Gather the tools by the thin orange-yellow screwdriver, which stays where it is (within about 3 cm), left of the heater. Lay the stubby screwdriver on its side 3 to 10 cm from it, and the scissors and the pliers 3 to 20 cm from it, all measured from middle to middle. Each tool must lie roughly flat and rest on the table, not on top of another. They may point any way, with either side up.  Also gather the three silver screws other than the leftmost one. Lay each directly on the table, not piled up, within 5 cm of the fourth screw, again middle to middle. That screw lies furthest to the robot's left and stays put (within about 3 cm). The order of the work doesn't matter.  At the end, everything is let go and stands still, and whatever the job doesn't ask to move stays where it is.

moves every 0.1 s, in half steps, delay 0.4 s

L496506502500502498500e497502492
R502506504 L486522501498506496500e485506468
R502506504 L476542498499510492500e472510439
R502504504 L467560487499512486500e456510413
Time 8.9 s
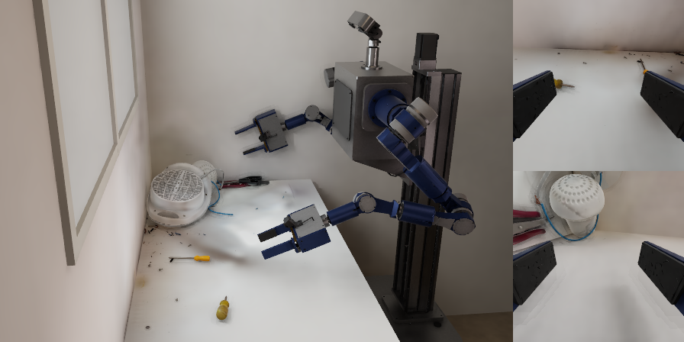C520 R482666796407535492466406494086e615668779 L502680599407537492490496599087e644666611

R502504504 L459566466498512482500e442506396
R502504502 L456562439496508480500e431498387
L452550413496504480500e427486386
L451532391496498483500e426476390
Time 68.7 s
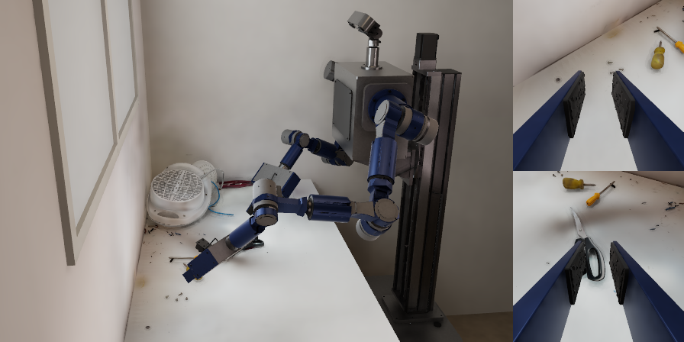C520 R493688676443565450439506579024e584669760 L457680562440569540555500583026e572634550

R504542764522544500500e572484519
R525534752526538501500e566482519
R540524725528534499500e559482516
R546512685526526499500e547484515
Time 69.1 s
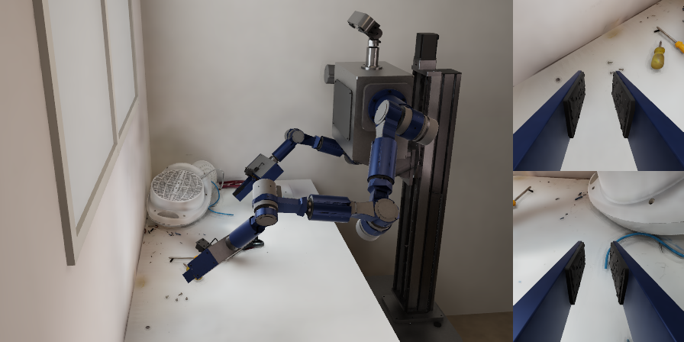C520 R480694730426563476472504596024e603668765 L457680562440569540555500583026e572634550

R541502637522518498500e535488511
R526500579512510499500e520492506
R509500529e508496503
R502500504
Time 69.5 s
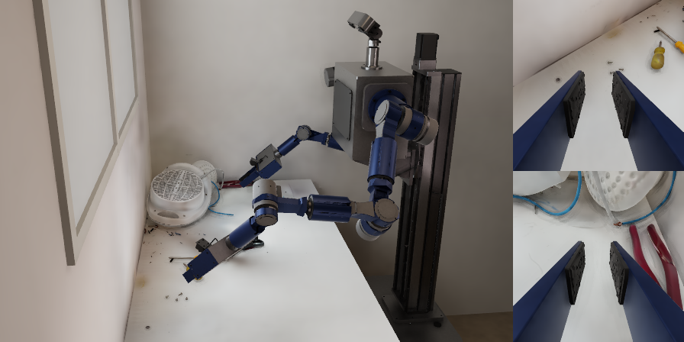C520 R487699778424565508497485599024e615665768 L457680562440569540555500583026e572634550

hold
hold
hold
R496500500
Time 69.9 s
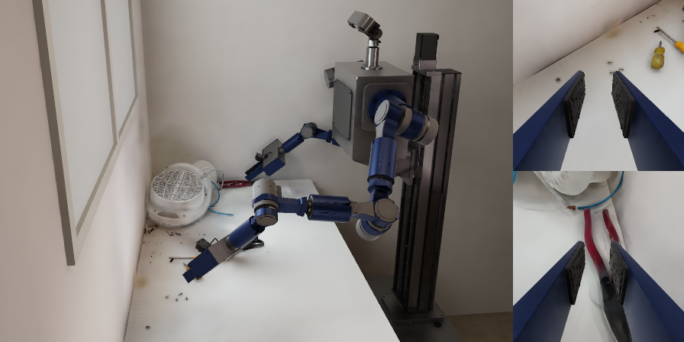C520 R490699789425565515501479598024e618663769 L457680562440569540555500583026e572634550

R492500499
R492502499500502500500
R492502499
R492502499
R492502499
R492502499498502500500
R492502499
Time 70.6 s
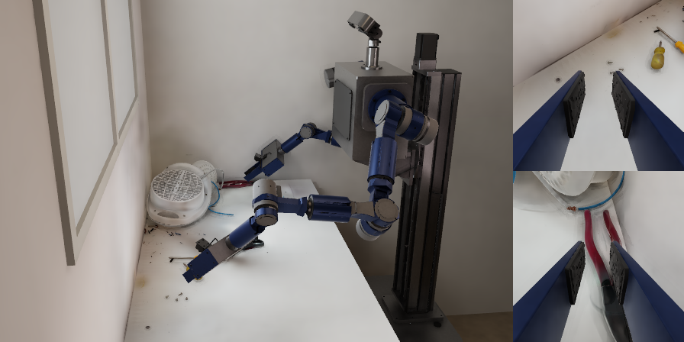C520 R489700788425565515502479598024e617664768 L457680562440569540555500583026e572634550

R492502499
R492502499500502500500
R492502499
R492502499
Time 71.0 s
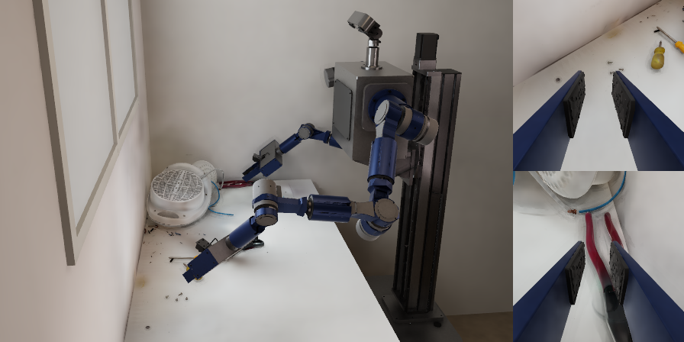C520 R487700788425565515502480598024e615664768 L457680562440569540555500583026e572634550

R492502499498502500500
R492502499
R492502499
R492502499500502502500
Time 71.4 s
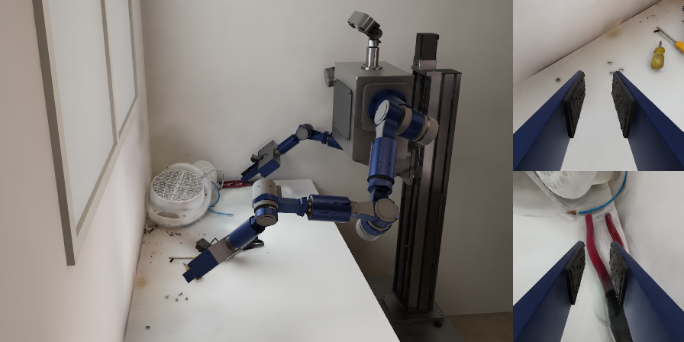C520 R485701788426565515503480598024e613665767 L457680562440569540555500583026e572634550

R492502497
R492502497
R492502499498502500500
R492502499
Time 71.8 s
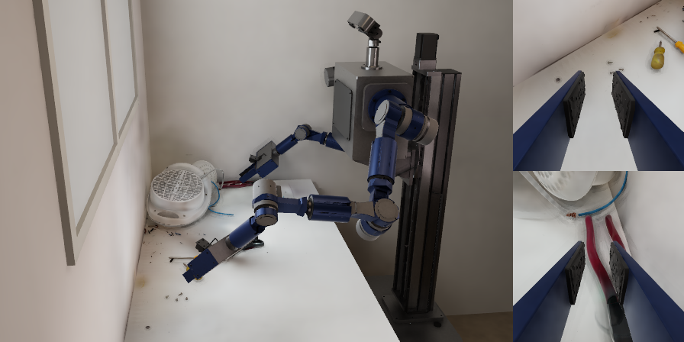C520 R483701788425565516504481598024e611665766 L457680562440569540555500583026e572634550

R492502499
R492502499
R492502499500502500500
R492504499
